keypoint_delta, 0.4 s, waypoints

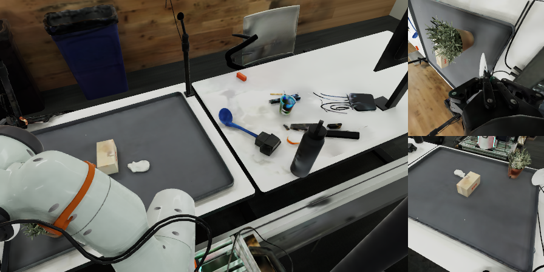R -668 761 303, 36 76 54, -63 63 -46, 2. Camera 880, -1 74 67, 100 1 0

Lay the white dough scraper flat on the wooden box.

R506360511510499494517495498
